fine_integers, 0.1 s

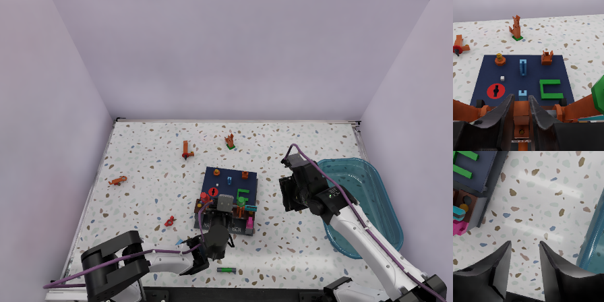R 277 -178 181, 55 18 -82, 31 -95 0, 34. L 287 31 149, 99 -13 -9, -13 -99 1, 18. Camera -94 14 996, 56 1 -83, 1 -100 -1
27652,-17846,18108,-28710,-4504,-9051,3351,28704,3139,14863,22508,-1318,20518,1760

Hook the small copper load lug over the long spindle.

27651,-17848,18096,-28719,-4519,-9039,3412,28585,3061,14453,22598,-1388,20456,0
